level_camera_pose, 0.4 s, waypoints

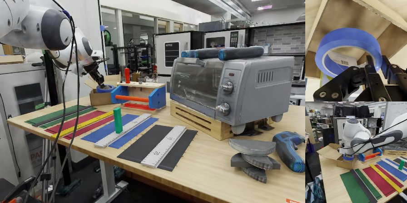R -313 208 1129, 21 88 42, -67 -18 72, 15. Camera 305, -1 28 96, 100 5 0
R422552532521588542433482572015

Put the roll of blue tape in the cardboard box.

R421561533520588543434480572000
